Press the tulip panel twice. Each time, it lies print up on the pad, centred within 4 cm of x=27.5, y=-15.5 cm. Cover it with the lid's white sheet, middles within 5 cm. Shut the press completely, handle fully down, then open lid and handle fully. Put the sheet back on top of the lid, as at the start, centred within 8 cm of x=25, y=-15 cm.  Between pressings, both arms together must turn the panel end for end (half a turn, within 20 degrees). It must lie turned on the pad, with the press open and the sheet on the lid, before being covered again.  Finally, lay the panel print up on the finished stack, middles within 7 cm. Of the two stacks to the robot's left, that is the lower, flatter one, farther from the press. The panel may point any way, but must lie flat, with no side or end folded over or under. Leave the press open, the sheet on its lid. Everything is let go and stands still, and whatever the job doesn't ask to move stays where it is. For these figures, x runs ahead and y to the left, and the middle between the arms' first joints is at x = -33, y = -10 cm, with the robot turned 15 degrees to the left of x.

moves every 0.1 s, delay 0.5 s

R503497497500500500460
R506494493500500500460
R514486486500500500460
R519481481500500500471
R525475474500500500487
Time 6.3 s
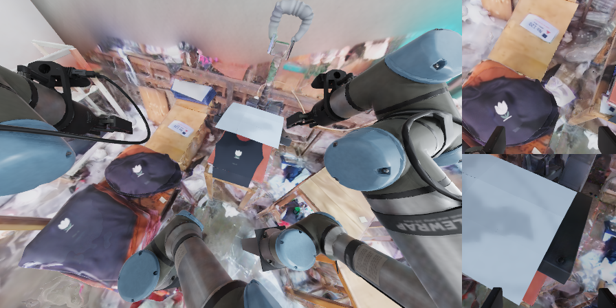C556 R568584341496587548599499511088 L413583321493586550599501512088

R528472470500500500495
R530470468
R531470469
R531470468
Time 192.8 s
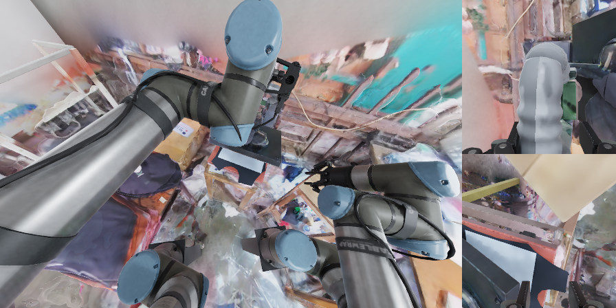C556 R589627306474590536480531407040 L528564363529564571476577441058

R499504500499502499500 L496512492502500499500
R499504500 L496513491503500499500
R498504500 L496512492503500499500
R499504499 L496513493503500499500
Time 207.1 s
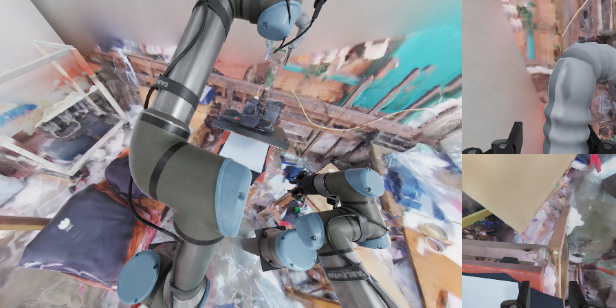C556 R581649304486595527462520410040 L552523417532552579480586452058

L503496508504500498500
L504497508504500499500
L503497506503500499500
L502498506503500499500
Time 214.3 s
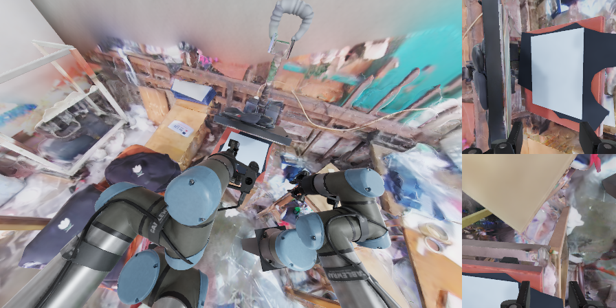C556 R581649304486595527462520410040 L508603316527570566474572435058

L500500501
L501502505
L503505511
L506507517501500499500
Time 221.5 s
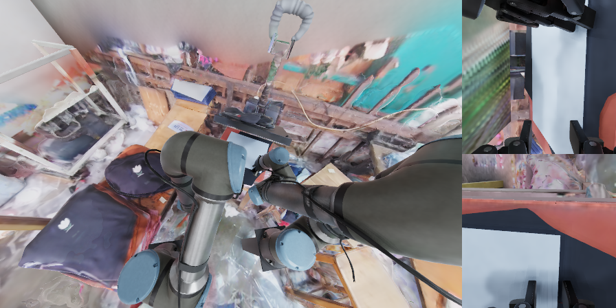C556 R546685347487595527465521409028 L515669345534534588488594468040

R500500500500500500472
R500500500501500500475
R500500500501500500490
R500500500500500500491
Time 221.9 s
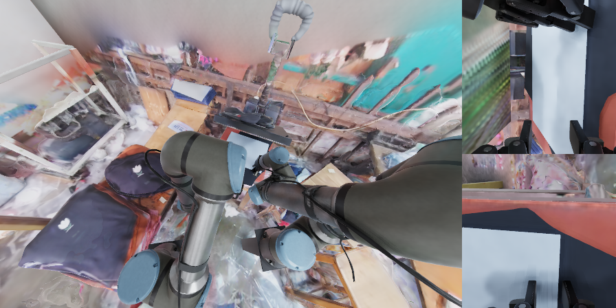C556 R546685347487596527465521409028 L515669345534534588488594468040

R500501499499500500491
hold
hold
R500501501
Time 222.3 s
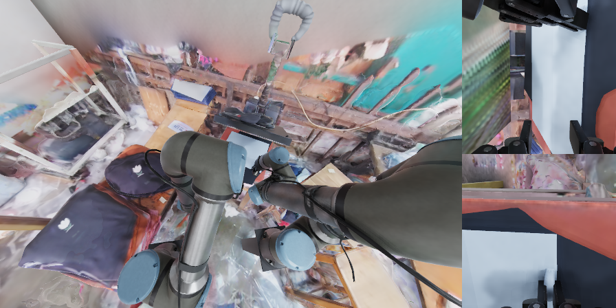C556 R546685347487595527465521409009 L515669345534534588488594468040

R500502501
R500500500
R500500500
hold
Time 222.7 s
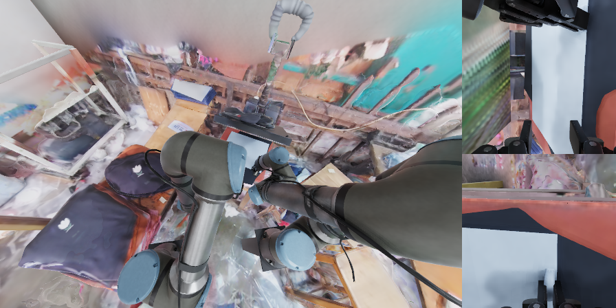C556 R546685347487595527465521409009 L515669345534534588488594468040

hold
hold
hold
hold
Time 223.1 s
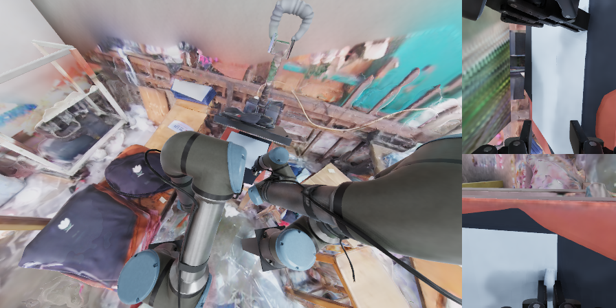C556 R546685347487595527465521409009 L515669345534534588488594468040

hold
R500496500
R500492499
R499481499
R498474499
R498469500
R498470499
R498476499
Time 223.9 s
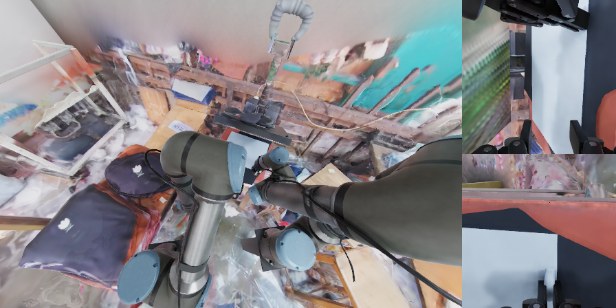C556 R546685347487596526465521408009 L515669345534534588488594468040

R498482499
R499492500
R499496501
hold
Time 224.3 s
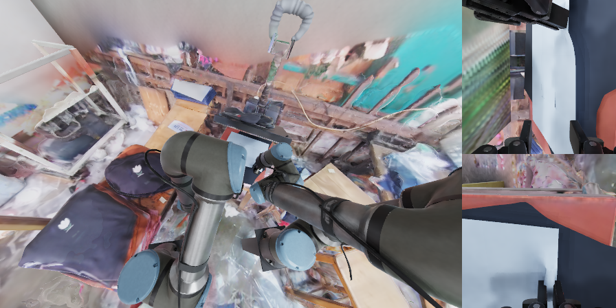C556 R546676346487596526465520408009 L515669345534534588488594468040

hold
hold
hold
L504505510
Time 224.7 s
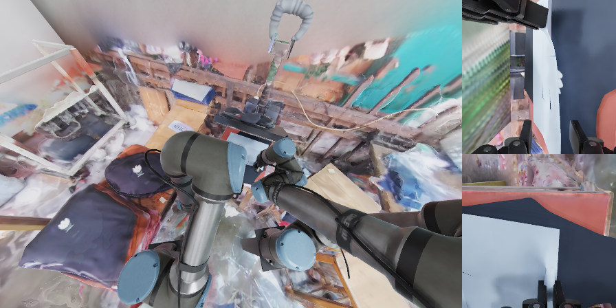C556 R546670345487596526465521409009 L515669345534534588488594468040

L512516533
L520525553
L519523549
L510512526
L502504506
hold
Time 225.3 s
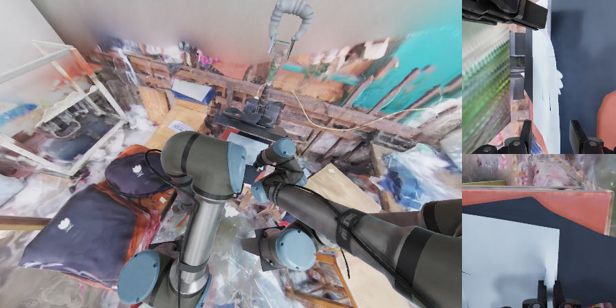C556 R545670346487595527465521409009 L516670348534534588488594468040

hold
hold
L500500500500500500460
L500500500500500500460
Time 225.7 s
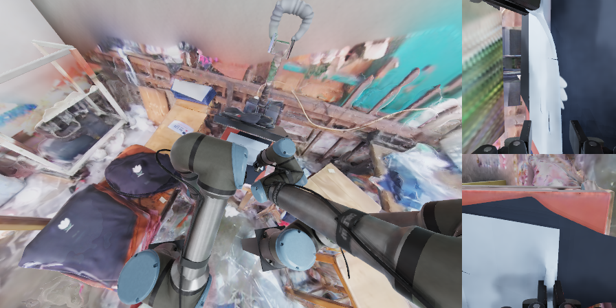C556 R545670346487595527465521409009 L522677362534534588488594468040

L500500500500500500460
L500499500500500500475
L500499500500500500490
L500499500500500500491
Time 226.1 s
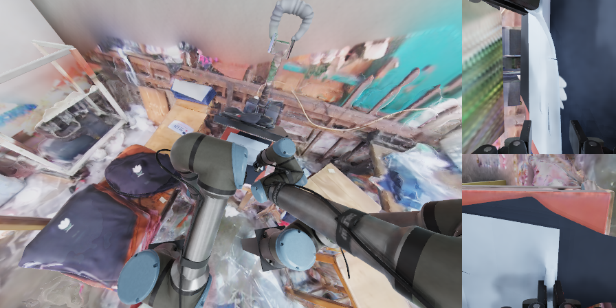C556 R545670346487595527465521409009 L522677362534534588488594468040

L500499500500500500491
L500499500500500500491
R500500500500500500531
R500500500500500500531
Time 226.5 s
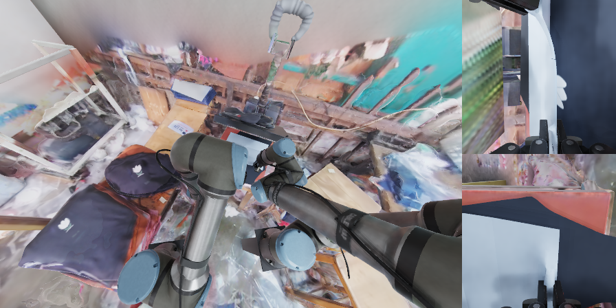C556 R545670346487595527465521409009 L522677362534534588488594468009

R500500500500500500531
R500500500500500500518
R500500500500500500506
hold
R500496499
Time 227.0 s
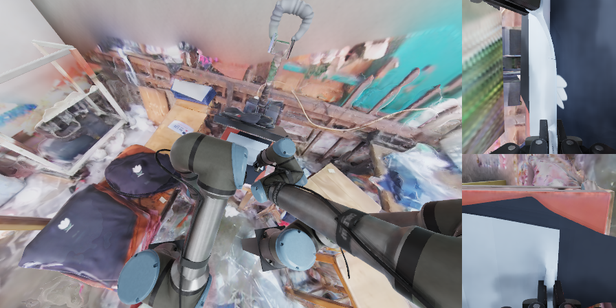C556 R545670346487595527465521409021 L522677362534534588488594468009

R501492498
R506482491
R511476486
R520468477
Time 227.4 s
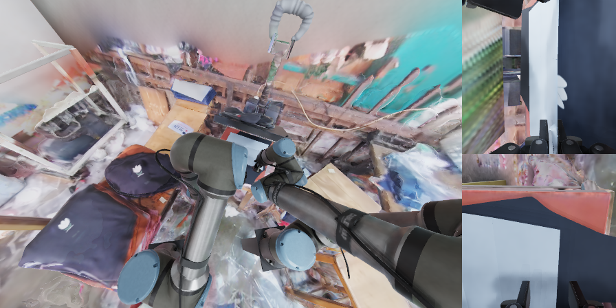C556 R545670346487595527465521409040 L522677362534534588488594468009

R525466472
R531466466
R533469464
R535469463
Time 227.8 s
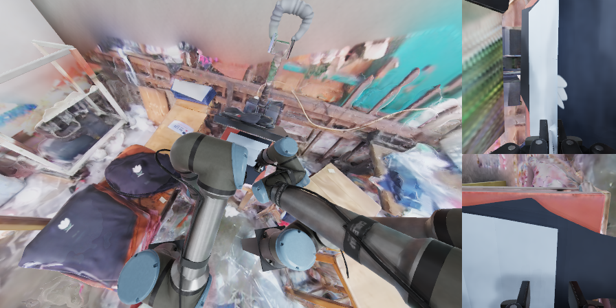C556 R546666344487596527465521409040 L522677362534534588488594468009

R535469462
R535468463
R534469463
R531472467
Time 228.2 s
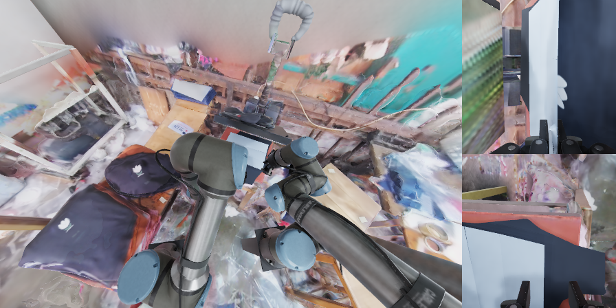C556 R556654334487595527465521409040 L522677362534534588488594468009

R527475470
R519483479
R513487485
R506495494
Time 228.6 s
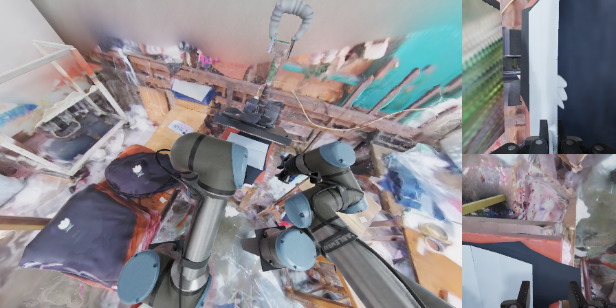C556 R568643320487596527465521409040 L522677362534534588488594468009

R503497497
hold
hold
L499495499
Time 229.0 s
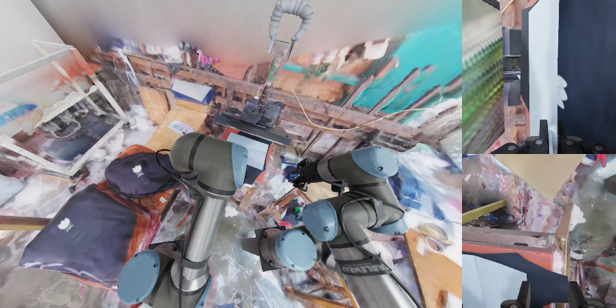C556 R577634310487595527465521409040 L522677362534534588488594468009

L498489497
L495478489499500501491
L493472482497500501491
L488466470496500502491
L485464463495501502491
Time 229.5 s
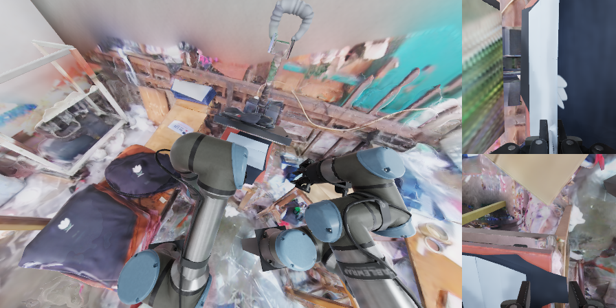C556 R579633309487595527465521409040 L522676362534534588488594468009

L482464456494501503491
L482464455493501503491
L483464455493501503491
L484461456493501502491
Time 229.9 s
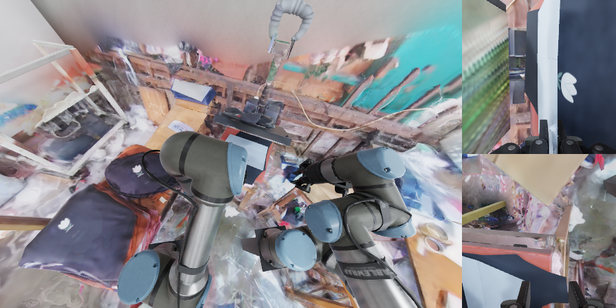C556 R579633309487595527465521409040 L519667356534537586487593465009

L486458458494500502491
L488456459494500502491
L490455461494500503491
L490454462494500503491
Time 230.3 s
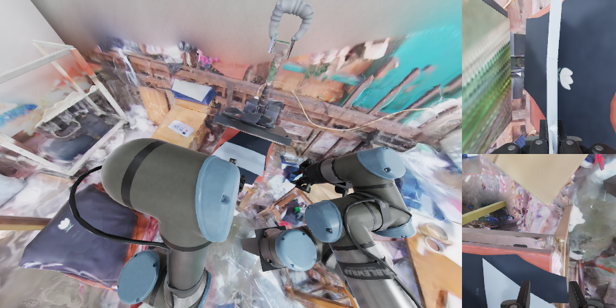C556 R579633309487595527465521409040 L513656341533545583483589459009

L491451467497500502491
L492447472
L495444481502500499491
L496441486503500498491
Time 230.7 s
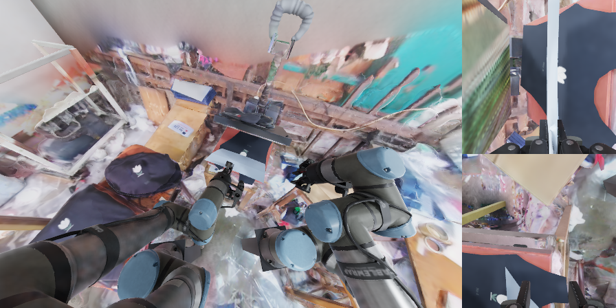C556 R579633309487595527465521409040 L508638324532554578480584450009

L497439492505500498491
L497438494506500497491
L500439500508500497491
L501440504509500496491
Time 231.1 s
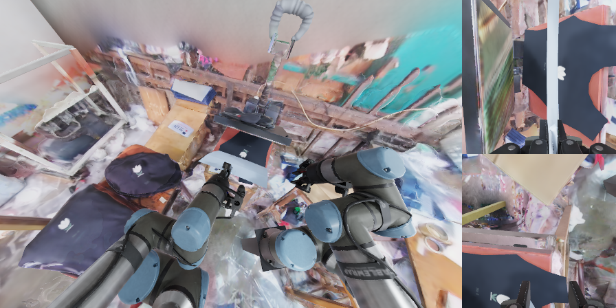C556 R579633309487595527465521409040 L505623314531556576479583448009

L504442514511500496491
L505443521513500495491
L509449531513500495491
L511453536513500495491
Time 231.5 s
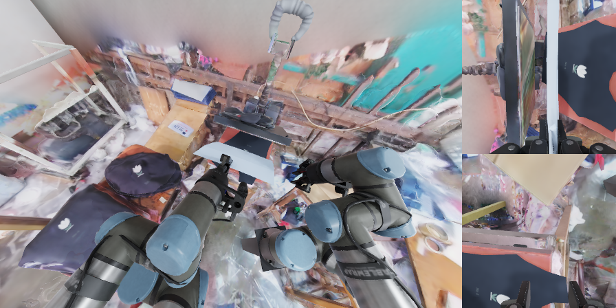C556 R579633309487595527465521409040 L504598310533549581482587454009

L514457543511500495491
L515460545511500495491
L515466542509501496491
L514471537508501497491
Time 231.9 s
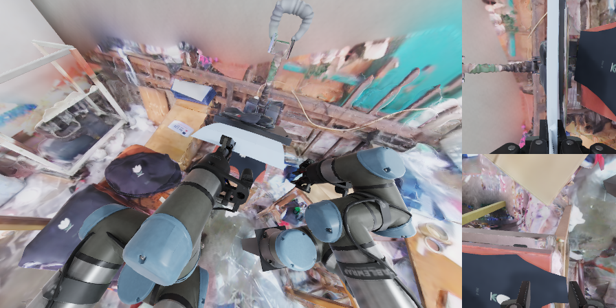C556 R579633309487595527465521409040 L506577317535535587487594468009

L510479527505500498491
L507485519504500498491
L503493509
L502496504
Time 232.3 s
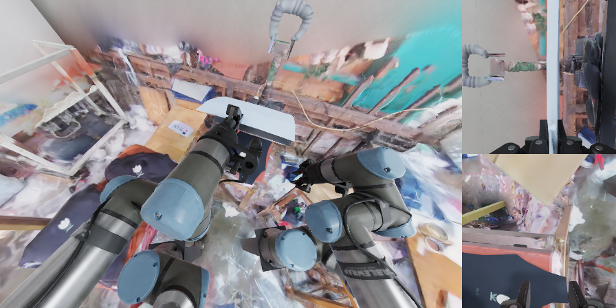C556 R579633309487595527465521409040 L510564331537522590492598480009

hold
hold
hold
L500502503
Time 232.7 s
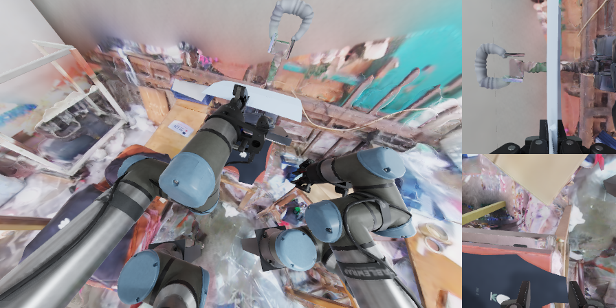C556 R579633309487595527465521409040 L513557340537515592495599486009

L502508508
L505516515501500500491
L508527522502500500491
L509536526503500499491
L509543528503500499491
L509549526503500498491
L509554524503500499491
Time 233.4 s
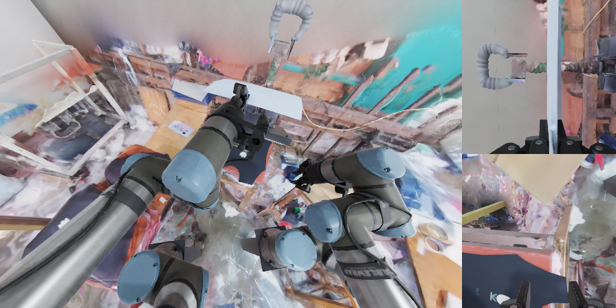C556 R579633309487595527465521409040 L514558342538513592495599487009

L507557519503500499491
L506556514503500499491
L504555509503500498491
L503551505503500498491
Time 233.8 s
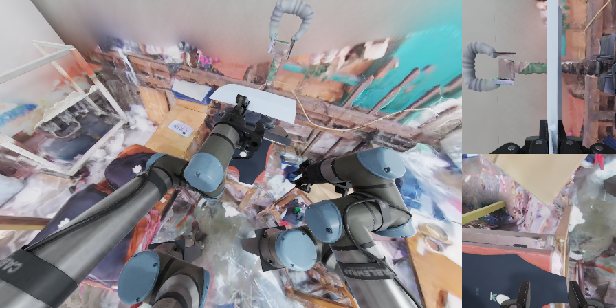C556 R579633309487595527465521409040 L518573353538509592497600492009

L501546501503500499491
L500538498
L500529497502500500491
L500518497
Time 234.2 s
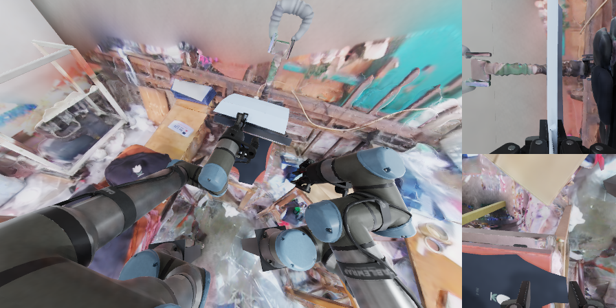C556 R579633309487595527465521409040 L520590358538505592498600496009

L500509498
L499503499
hold
hold
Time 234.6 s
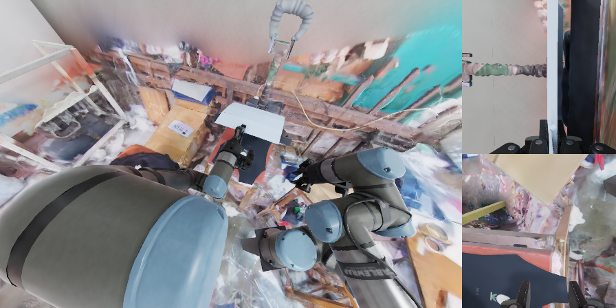C556 R579633309487595527465521409040 L520606359538501592500600499009

hold
L500501500500500500525
L500501500500500500525
L500501500500500500525
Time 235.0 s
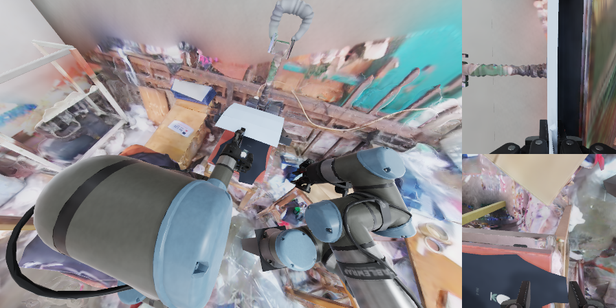C556 R579633309487595527465521409040 L520609358538500593500600500009

L500500500500500500515
hold
hold
hold
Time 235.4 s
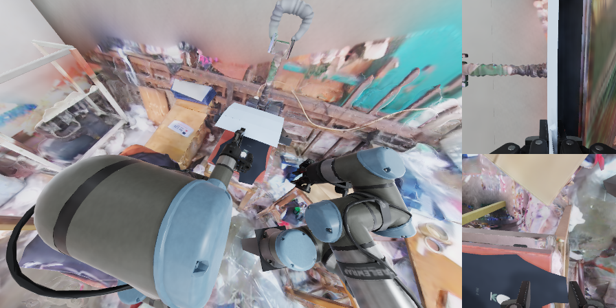C556 R579633309487595527465521409040 L520609358538500593500600500014

hold
L495498487498500500500
L484497458495500502500
L474498430493500503500
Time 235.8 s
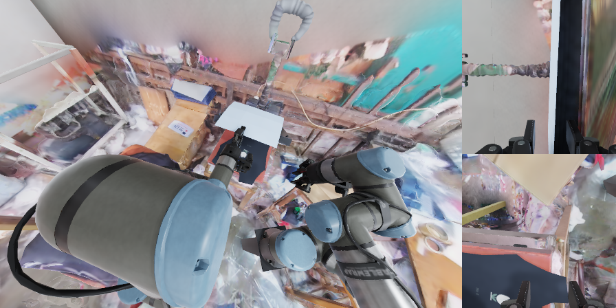C556 R579633309487595527465521409040 L520609358538500593500600500034

L476501434494500503500
L487502464497500501500
L497501491
hold
hold
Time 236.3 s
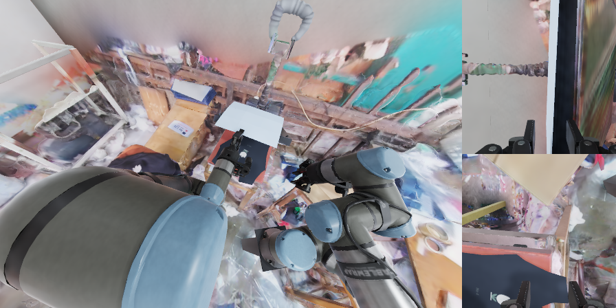C556 R579633309487595527465521409040 L515609345538506592498600495034

hold
hold
L501502500
L504510502499500500500
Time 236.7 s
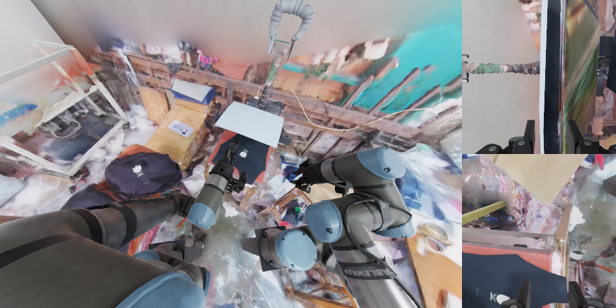C556 R579633309487595527465521409040 L512610336538509592497600492034

L510523503498500500500
L515536504497500500500
L520548502496500500500
L522559499495500501500
L524567494495499501500
L522574487496499502500
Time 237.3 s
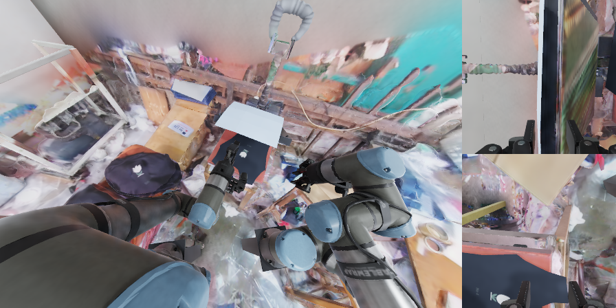C556 R579633309487595527465521409040 L514613337538509592497600491034

L520578480496500502500
L516579473496500502500
L511576468496500502500
L506570465496499502500
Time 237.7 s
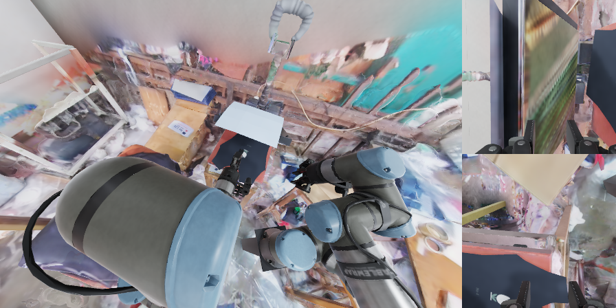C556 R579633309487595527465521409040 L520630337538514592496599486034

L500562466497500502500
L498551469498500502500
L496539476
L497523484
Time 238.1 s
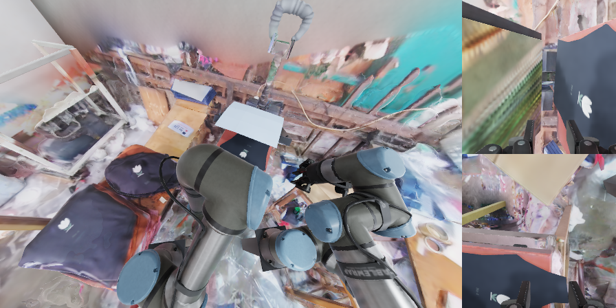C556 R579633309487595527465521409040 L527658329537519591494598482034

L498511493
L499502498
hold
hold
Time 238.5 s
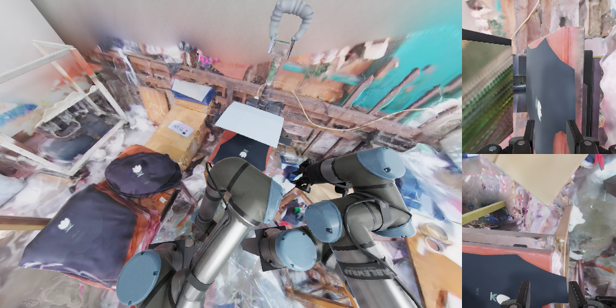C556 R579633309487595527465521409040 L528681316536523590492597478034

hold
L506506514
L515515540499499500500
L519517552
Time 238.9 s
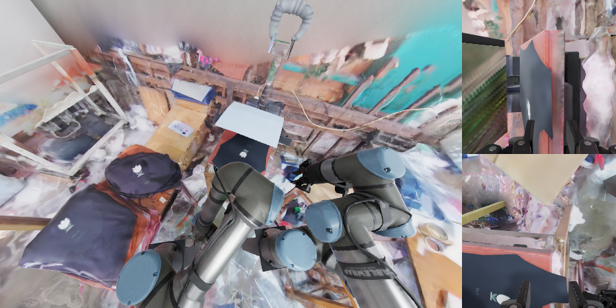C556 R579633309487595527465521409040 L527684315536523590492597478034

L512509535
L504502511
hold
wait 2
L500499500500500500466
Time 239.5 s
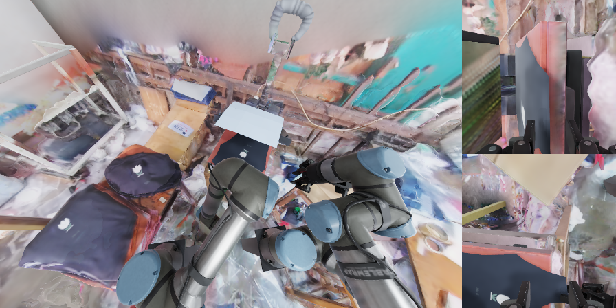C556 R579633309487595527465521409040 L531688327535524590492597477034

L500499500500500500466
L500500500500500500467
L500500500500500501481
L499501500500500501490
L499501500500500500490
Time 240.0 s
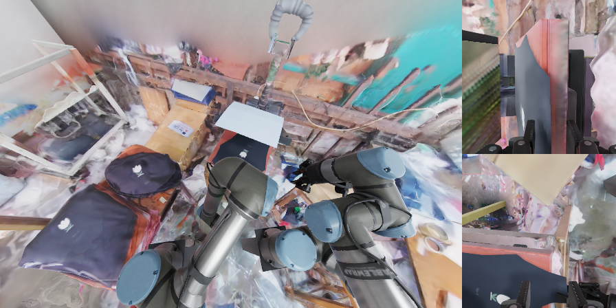C556 R579633309487595527465521409040 L532689328535524590492597477034

L499500500500500500490
L500501500
hold
hold
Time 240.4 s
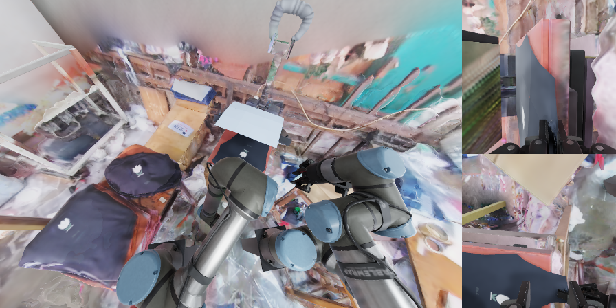C556 R579633309487595527465521409040 L532688328535524590491597477010

hold
L500498500498500501490
L500496500496500502490
L501492501492500505490
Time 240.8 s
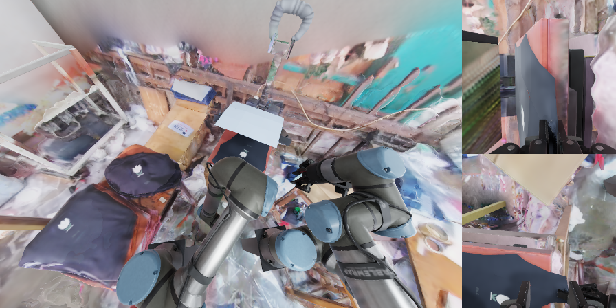C556 R579633309487595527465521409040 L532688328535524590491597477010

L501489501489500507490
L501485502485500509490
L501484502483500510490
L502483503482500511490
L502483503481500511490
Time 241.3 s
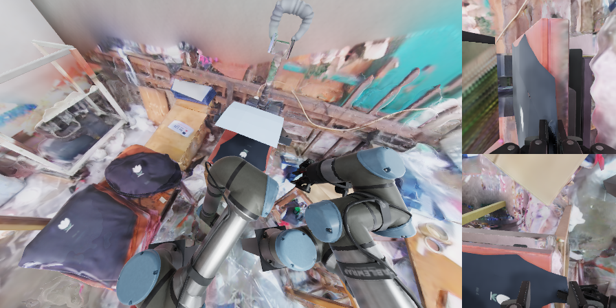C556 R579633309487595527465521409040 L532688328535528589489596474010

L503484504481500511490
L503484505481500511490
L504485507482500511490
L504486507482500511490
